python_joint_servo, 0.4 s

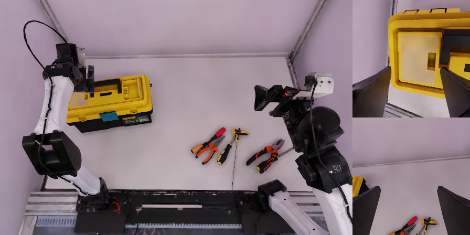R joints 19 37 66 -29 13 13, 233 -256 426, 99 11 -1, 11 -97 -21, 89. L joints 7 94 91 -52 -15 8, 384 407 232, 53 32 -79, 15 -95 -28, 74. Camera -172 -7 975, 50 3 -87, 1 -100 -3
right.servo_j([0.334, 0.646, 1.150, -0.511, 0.220, 0.224])
right.gripper.move(0.089)
left.servo_j([0.128, 1.633, 1.597, -0.914, -0.260, 0.147])
left.gripper.move(0.074)

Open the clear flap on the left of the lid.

left.servo_j([0.130, 1.634, 1.588, -0.909, -0.250, 0.151])
